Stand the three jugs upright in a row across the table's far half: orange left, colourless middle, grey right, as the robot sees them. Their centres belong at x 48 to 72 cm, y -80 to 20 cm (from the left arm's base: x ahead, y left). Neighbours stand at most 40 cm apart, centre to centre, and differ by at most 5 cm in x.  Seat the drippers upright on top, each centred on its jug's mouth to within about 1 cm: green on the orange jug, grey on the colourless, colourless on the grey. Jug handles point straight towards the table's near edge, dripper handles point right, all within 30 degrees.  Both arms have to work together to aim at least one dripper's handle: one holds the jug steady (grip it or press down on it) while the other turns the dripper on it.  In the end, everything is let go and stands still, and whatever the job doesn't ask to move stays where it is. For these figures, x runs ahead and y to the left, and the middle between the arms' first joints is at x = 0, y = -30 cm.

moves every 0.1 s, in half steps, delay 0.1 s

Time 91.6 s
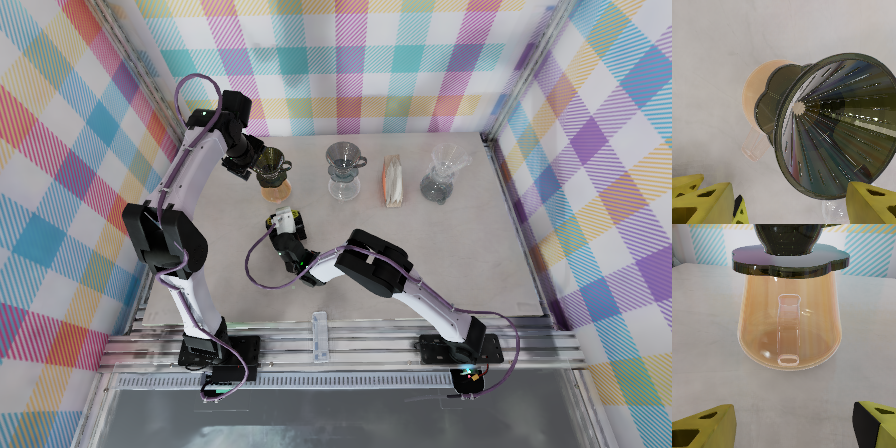C560 R458697372470513594595497531052 L443659387498592540548466581049

R503468492502504504500 L501466488
R503468492502504504500 L503466490
R503468492 L500470493
R500472493 L499480494
R501482496 L500494497
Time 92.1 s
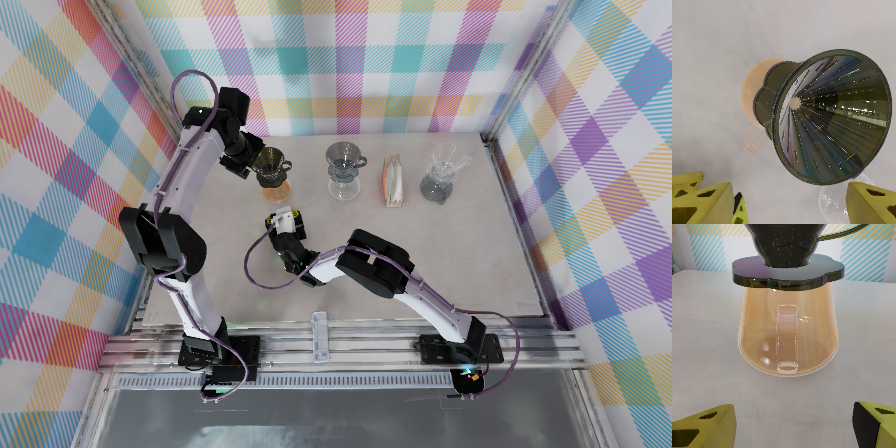C560 R458694371471512595595498530052 L444655386498591542548464580049

L500504500
R503510500 L500506503
R502512501 L500506503
R500510500 L500506503
R500508500 L500506503
R500510500 L500506503
R500508500 L500506503
R500508500 L500506503
R500508500 L500506503
R500508500 L500506503
R500508500 L500506503
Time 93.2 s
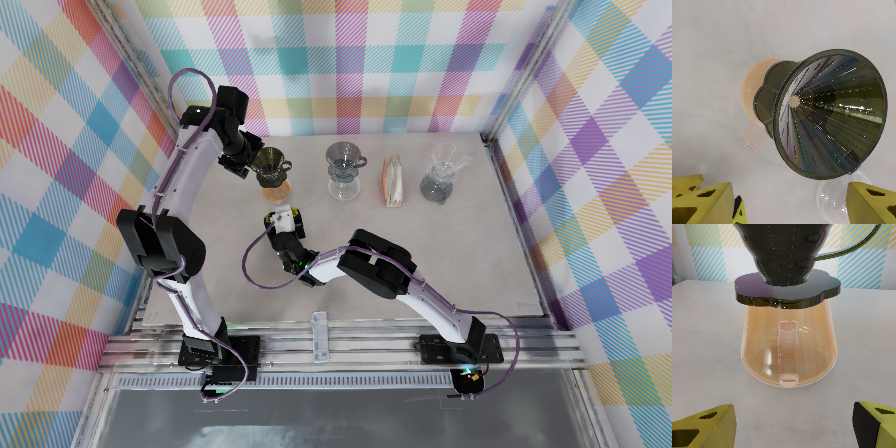C560 R458691371471511595596499529052 L444654385499591542548463580049

R500506500 L500506503
R500506500 L500506503
R500506500 L500506503
R500504500 L500504503
R500504500 L500506503
R500504500 L500504503
R500504500 L500504503
R500504500 L500504503
R500504500 L500504503
hold
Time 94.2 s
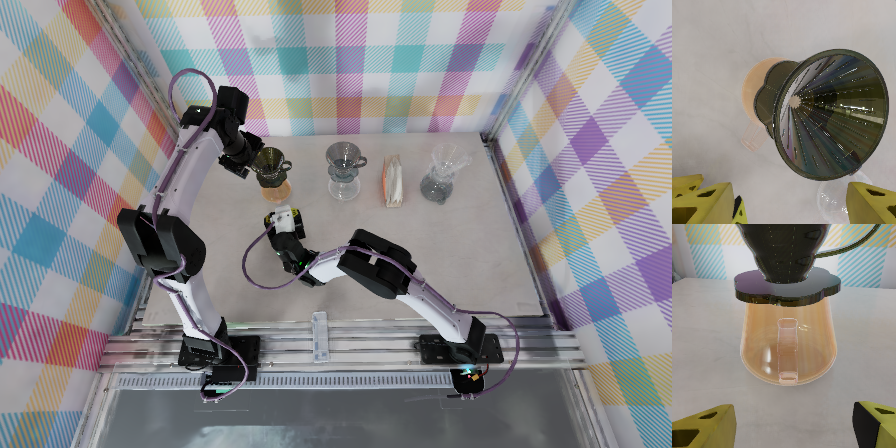C560 R458692371471511595596499529052 L444655385498591542548464580049

hold
R500504500
hold
hold
hold
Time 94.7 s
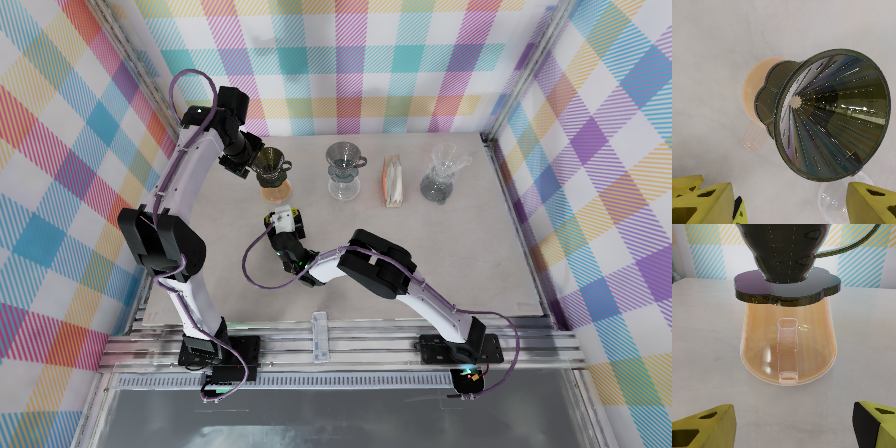C560 R458692371471511595596499529052 L444655385498591542548464580049

hold
